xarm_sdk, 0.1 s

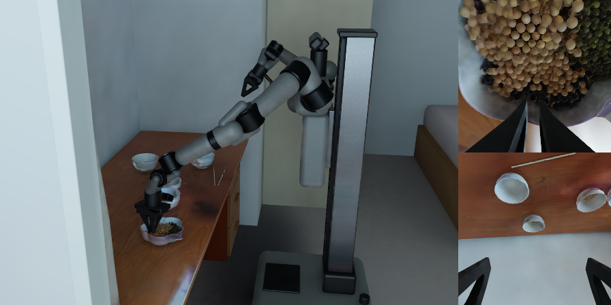R 272 -240 370, 55 7 -83, -1 100 8, 89. L 512 390 45, 4 13 -99, -97 25 0, 11. Camera 70 1790 845, 12 -93 -34, -99 -13 0
right.set_servo_cartesian([272.2, -240.3, 370.5, 174.7, 33.4, 177.6])
right.set_gripper_position(843)
left.set_servo_cartesian([512.4, 390.2, 44.7, -179.8, 7.9, -104.3])
left.set_gripper_position(100)

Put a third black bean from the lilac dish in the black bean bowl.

left.set_servo_cartesian([511.5, 389.0, 37.8, -179.9, 7.8, -104.4])
left.set_gripper_position(106)
